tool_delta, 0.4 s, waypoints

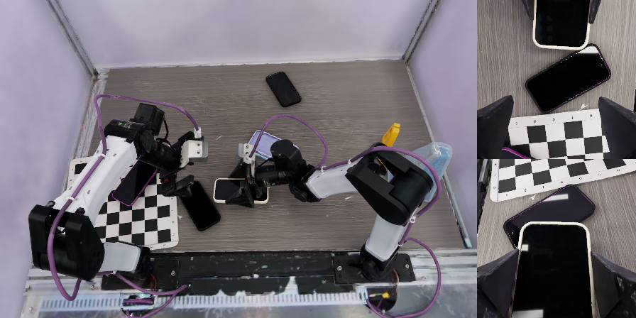R -57 868 410, -97 26 0, 3 13 99, 75. L -159 804 415, 66 75 1, 3 -1 -100, 89. Camera 948, -3 86 50, 100 4 0

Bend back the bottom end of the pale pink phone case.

R536499510502512489485 L500500500500500500501
